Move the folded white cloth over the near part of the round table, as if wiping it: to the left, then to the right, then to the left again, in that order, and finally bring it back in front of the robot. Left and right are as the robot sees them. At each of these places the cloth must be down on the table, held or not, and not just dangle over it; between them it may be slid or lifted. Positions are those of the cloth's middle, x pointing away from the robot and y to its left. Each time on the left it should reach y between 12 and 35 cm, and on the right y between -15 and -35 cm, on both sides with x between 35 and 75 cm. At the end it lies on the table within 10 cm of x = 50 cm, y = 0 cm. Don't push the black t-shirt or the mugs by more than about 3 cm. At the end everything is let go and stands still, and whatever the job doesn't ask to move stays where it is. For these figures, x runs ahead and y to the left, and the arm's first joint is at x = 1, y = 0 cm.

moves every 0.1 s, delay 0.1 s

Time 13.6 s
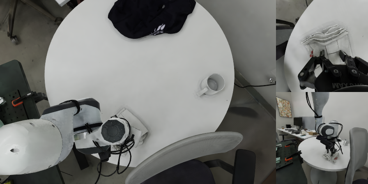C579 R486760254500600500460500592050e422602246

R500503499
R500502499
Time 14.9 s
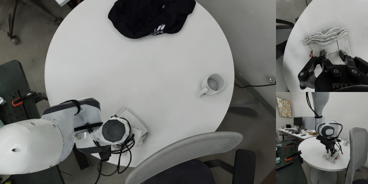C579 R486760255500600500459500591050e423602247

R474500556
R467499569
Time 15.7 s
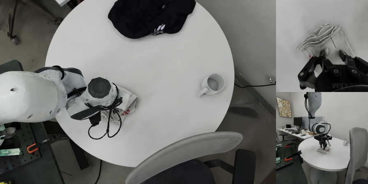C579 R474761290501600500457500590051e420601267

R454498571500504501500
R454498571499505501500
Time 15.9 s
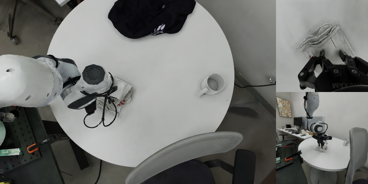C579 R469761301500600500456500590051e418600273

R455498570499505501500
R456498569499505501500
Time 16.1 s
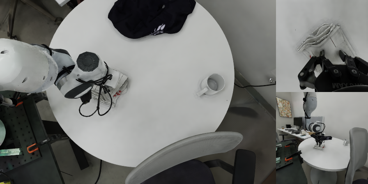C579 R464761312500600500457500590051e415600280

R459498569499504501500
R462498568499504501500
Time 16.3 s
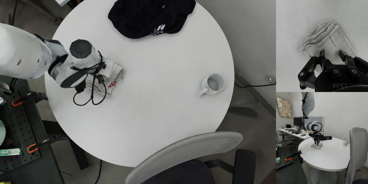C579 R458761322500600501457499590051e412600286

R468499562499505501500
R472499556499505500500
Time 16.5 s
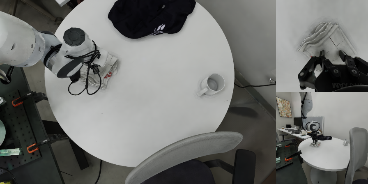C579 R452760332500600501456499590050e409601291

R480500542499505500500
R485500530499505501500
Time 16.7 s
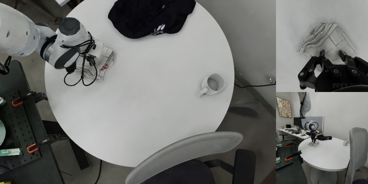C579 R448760341500600501456499590050e406601295

R494500511498505501500
R501499496498505501500
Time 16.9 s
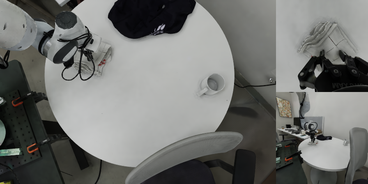C579 R446760345500600501457499590050e405602297

R510499479499504501500
R516498465499504501500
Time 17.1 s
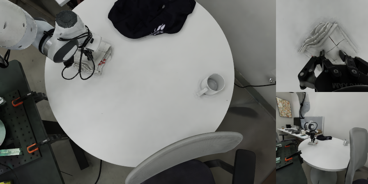C579 R447761345500600501457500590050e405602298

R524498447499504501500
R528498432
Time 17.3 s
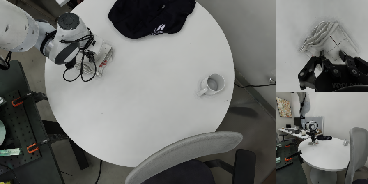C579 R450761342500600500458500591050e406602296

R530498423
R529497418
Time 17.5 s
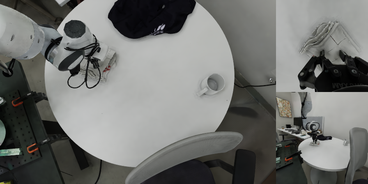C579 R455761334500600500459500591050e409602292

R525497420
R522497425
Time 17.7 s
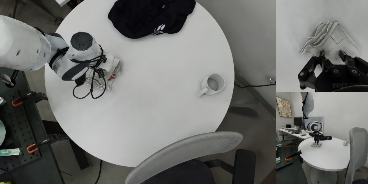C579 R461761323500600500460500592050e412602287

R515497437
R511497448
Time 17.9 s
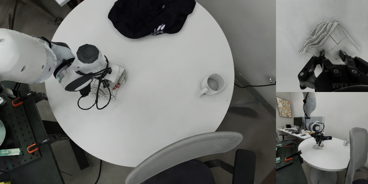C579 R466761313500600500460500592050e415601281

R504497462
R500497471
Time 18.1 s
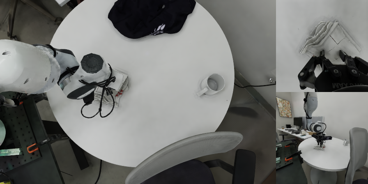C579 R469761306500600500460500592050e417601277

R496491481
R493484487
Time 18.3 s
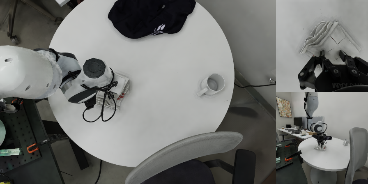C579 R471761303500600500460500592050e418601275

R492469490
R491454492
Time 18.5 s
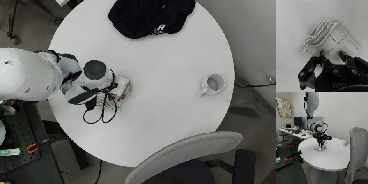C579 R471760301500600500460500592050e418600274

R488433493500500501534
R485417493500500501534
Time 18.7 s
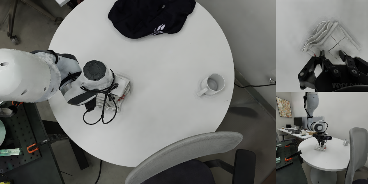C579 R471757301500600500460500592052e416598273

R482413493500500501531
R478417492500500501523
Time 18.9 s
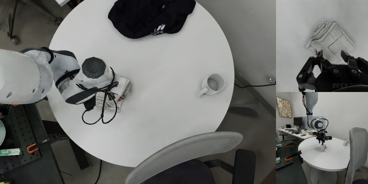C579 R472748301501600500460500592065e411592270

R477433492500501501515
R477449493500501501507
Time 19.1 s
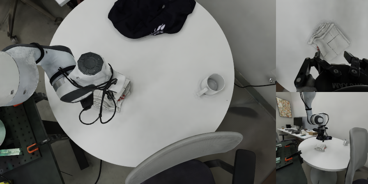C579 R472737300501600500459500591081e405585267

R479467495
R481480496
